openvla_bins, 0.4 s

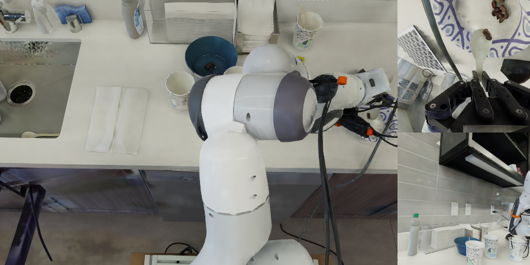R 552 -112 1014, 76 -2 65, -59 -45 67, 10. Camera 954, -1 -45 -89

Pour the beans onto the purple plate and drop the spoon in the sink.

128 128 128 128 128 128 1
